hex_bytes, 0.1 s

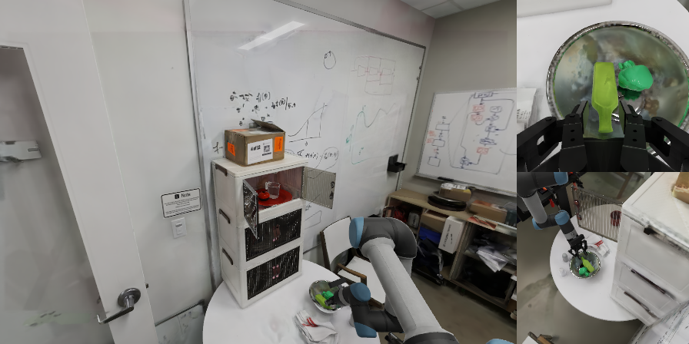R 378 1014 848, -22 82 53, 93 0 37, 36. Camera 1107, 0 31 95, 100 1 0

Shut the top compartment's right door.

8577FD78180080080093A
